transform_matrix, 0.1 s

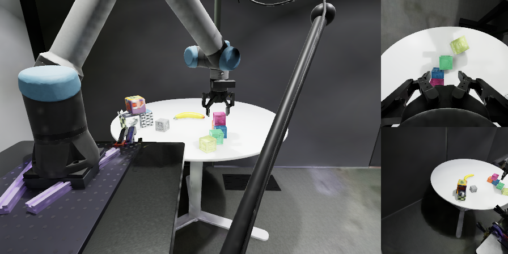R 453 -427 130, 0 0 -100, -16 99 0, 76. Camera -507 -319 436, 93 1 -36, 1 -100 0
matrix: -0.987 -0.158 -0.004 0.453 -0.158 0.987 -0.001 -0.427 0.004 -0.001 -1.000 0.130; gripper: 0.076

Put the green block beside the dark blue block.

matrix: -0.986 -0.166 -0.004 0.438 -0.166 0.986 -0.001 -0.423 0.005 0.000 -1.000 0.128
